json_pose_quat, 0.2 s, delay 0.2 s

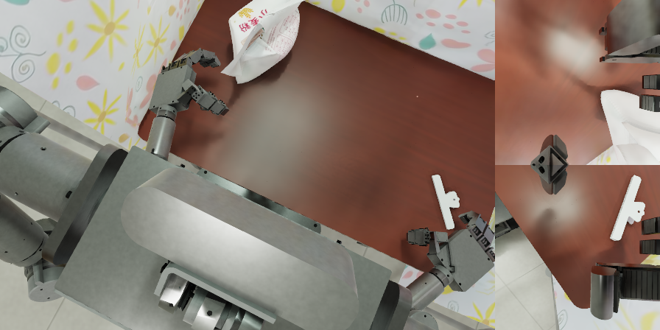R 240 -449 60, 14 14 -98, -46 89 7, 123, tips -60 -29 152, -104 -171 146, -78 -189 143, -6 -90 63. L 322 228 112, 19 -71 -68, 67 60 -44, 124, tips -61 49 146, -93 188 127, -71 214 122, -11 105 33. Camera 64 3 932, 15 7 -99, 44 -90 0
{"right": {"position": [0.240, -0.449, 0.060], "rotation": [0.084, -0.232, 0.968, 0.055], "gripper": 0.123, "thumb": [-0.060, -0.029, 0.152], "index": [-0.104, -0.171, 0.146], "middle": [-0.078, -0.189, 0.143], "ring": [-0.006, -0.090, 0.063]}, "left": {"position": [0.322, 0.228, 0.112], "rotation": [0.226, 0.301, 0.866, -0.330], "gripper": 0.124, "thumb": [-0.061, 0.049, 0.146], "index": [-0.093, 0.188, 0.127], "middle": [-0.071, 0.214, 0.122], "ring": [-0.011, 0.105, 0.033]}}

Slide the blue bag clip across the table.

{"right": {"position": [0.240, -0.449, 0.056], "rotation": [0.084, -0.229, 0.968, 0.055], "thumb": [-0.061, -0.029, 0.152], "index": [-0.105, -0.172, 0.146]}, "left": {"thumb": [-0.061, 0.050, 0.146], "index": [-0.093, 0.189, 0.127], "middle": [-0.070, 0.214, 0.122], "ring": [-0.011, 0.105, 0.032]}}
